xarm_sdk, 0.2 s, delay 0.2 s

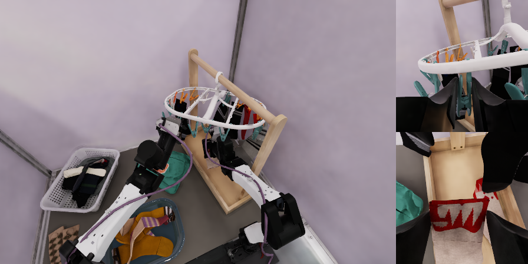R 428 -317 205, 92 -7 -38, -7 -100 1, 71. L 410 -156 468, 70 -64 32, -61 -77 -20, 17. Camera -59 -41 916, 63 -26 -73, -38 -92 0
right.set_servo_cartesian([428.0, -317.3, 205.2, 178.4, -67.5, -2.3])
right.set_gripper_position(701)
left.set_servo_cartesian([410.4, -155.5, 468.1, -32.3, -67.8, 171.8])
left.set_gripper_position(170)

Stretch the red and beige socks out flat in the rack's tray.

right.set_servo_cartesian([427.1, -317.2, 200.2, 178.3, -67.1, -2.1])
right.set_gripper_position(654)
left.set_servo_cartesian([410.4, -155.7, 468.0, -32.4, -67.9, 172.0])
left.set_gripper_position(115)
